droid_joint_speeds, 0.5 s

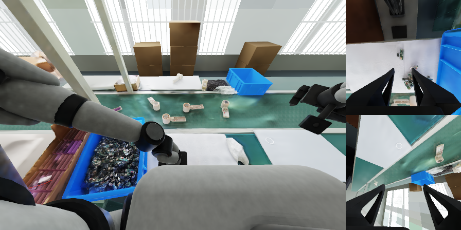R joints 59 76 113 -127 2 -47 -99, 337 -429 298, 42 -41 -81, 71 71 0, 89. L joints -86 50 -117 -136 -43 -3 -54, 209 59 81, 0 -1 -100, 6 100 -1, 41. Torso joints 608. Base. Camera 64 61 553, 69 0 -72, 0 -100 0

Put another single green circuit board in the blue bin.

[0.00, 0.00, 0.00, 0.00, 0.00, 0.00, 0.00, 0.01, 0.16, -0.19, -0.01, 0.10, -0.09, 0.12, -0.01, 0.54, 0.000, 0.000, 0.000, 0.000]
